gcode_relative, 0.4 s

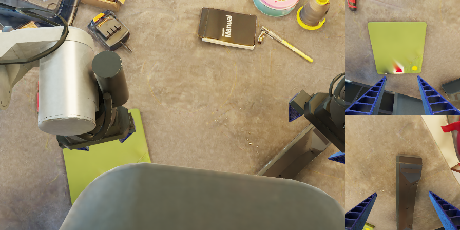R 339 -258 95, 5 8 -100, -62 -78 -9, 103. L 273 139 148, 0 0 -100, 34 -94 0, 61. Camera 113 -5 902, 29 3 -96, 11 -99 0

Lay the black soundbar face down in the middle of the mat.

T1 G91 G1 X-20.9 Y10.0 Z8.6 A2.0 B6.4 C-3.1 S103.4
T2 G91 G1 X-0.2 Y0.3 Z0.0 A0.0 B0.0 C0.0 S61.6
